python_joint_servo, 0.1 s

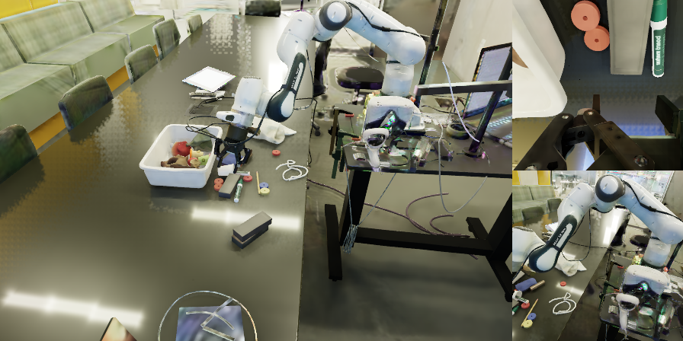R joints -2 63 35 -92 -37 168 -33, 641 429 113, 22 45 -86, -97 23 -13, 62. Camera 386 1437 833, 12 -81 -58, -99 -14 0
arm.servo_j([-0.031, 1.108, 0.618, -1.598, -0.646, 2.925, -0.580])
arm.gripper.move(0.062)

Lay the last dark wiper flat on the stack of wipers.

arm.servo_j([-0.001, 1.217, 0.649, -1.489, -0.662, 2.899, -0.675])
